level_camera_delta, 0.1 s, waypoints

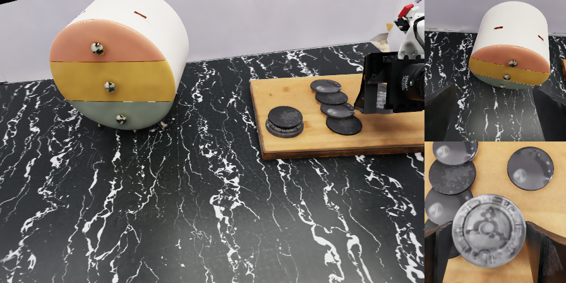R 305 362 488, -6 51 86, 100 2 6, 77. L -261 90 357, -4 18 98, 99 -13 6, 89. Camera 433, -4 68 73, 100 6 0

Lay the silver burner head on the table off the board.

R439469452512454504483 L500500500
